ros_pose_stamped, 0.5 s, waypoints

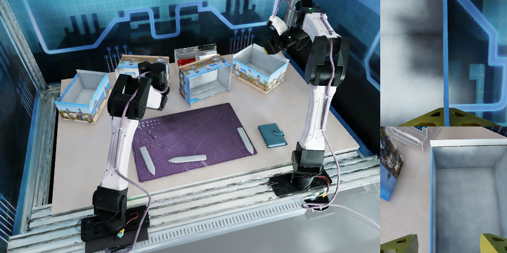R 500 -382 203, 57 34 -74, 51 -86 0, 43. L 592 134 147, 95 31 1, -2 1 100, 2. Camera -438 176 856, 67 -16 -73, -24 -97 -1
right_pose: {position: {x: 0.5004, y: -0.3821, z: 0.2026}, orientation: {x: -0.901, y: -0.247, z: -0.344, w: 0.096}}
right_gripper: {position: 0.0434}
left_pose: {position: {x: 0.5916, y: 0.1341, z: 0.1469}, orientation: {x: 0.410, y: 0.570, z: 0.573, w: 0.423}}
left_gripper: {position: 0.0019}

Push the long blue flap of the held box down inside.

right_pose: {position: {x: 0.5004, y: -0.3823, z: 0.2026}, orientation: {x: -0.901, y: -0.247, z: -0.344, w: 0.096}}
right_gripper: {position: 0.0444}
left_pose: {position: {x: 0.5912, y: 0.1348, z: 0.1420}, orientation: {x: 0.409, y: 0.573, z: 0.573, w: 0.420}}
left_gripper: {position: 0.0000}
